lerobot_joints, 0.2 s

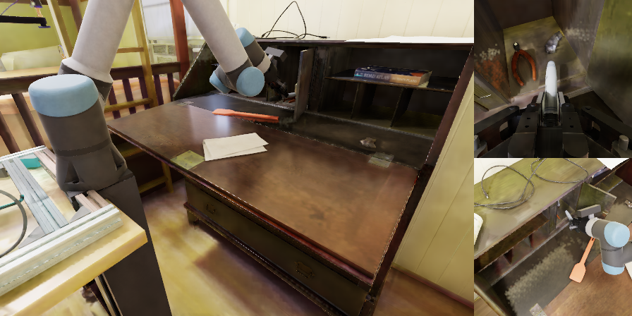R joints -201 -59 118 -195 -82 0, 685 -88 60, 72 -14 -68, -27 -96 -10, 16. Camera -102 -600 272, 63 61 -48, 69 -72 -1
{"j1.pos": -201.5, "j2.pos": -59.1, "j3.pos": 117.6, "j4.pos": -195.3, "j5.pos": -82.0, "j6.pos": 0.4, "grip.pos": 19}

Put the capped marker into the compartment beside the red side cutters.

{"j1.pos": -198.9, "j2.pos": -48.9, "j3.pos": 98.5, "j4.pos": -184.7, "j5.pos": -83.6, "j6.pos": -11.7, "grip.pos": 0}
